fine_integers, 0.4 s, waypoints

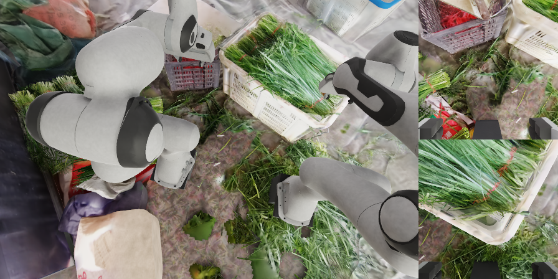R 327 -295 510, 0 -1 -100, 4 -100 1, 78. L 333 311 513, 1 -1 -100, 2 -100 1, 78. Camera -208 81 1160, 34 9 -94, 28 -96 1
32670,-29471,50984,31284,610,-42,7800,33267,31069,51260,31277,389,136,7800

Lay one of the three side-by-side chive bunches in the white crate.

31491,-25780,50374,31214,2087,-53,6468,33104,32936,50669,31262,-584,30,7800
